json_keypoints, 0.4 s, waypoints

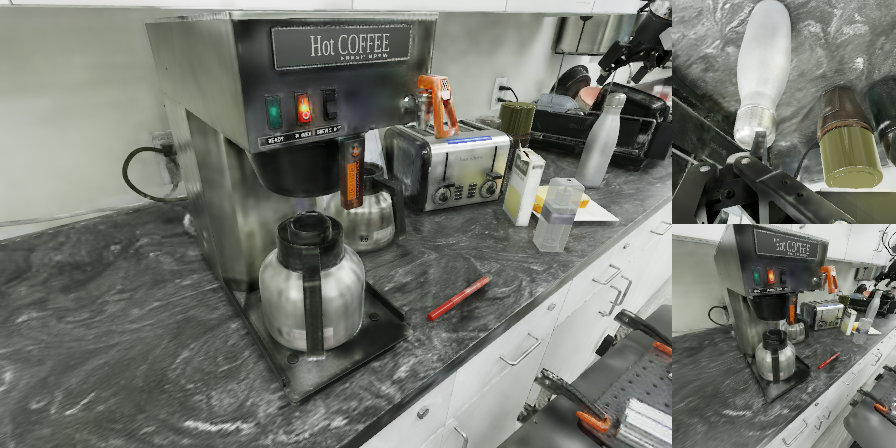R 489 -450 298, 42 -22 -88, 44 90 -2, 88. Camera 50 628 428, 75 -45 -48, -52 -86 -2
{"arm": {"points": [438.8, -422.9, 403.8, 465.6, -498.1, 299.3, 512.6, -401.3, 297.1]}}

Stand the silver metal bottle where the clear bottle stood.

{"arm": {"points": [421.5, -492.6, 422.1, 451.2, -565.9, 316.9, 497.4, -468.3, 317.4]}}
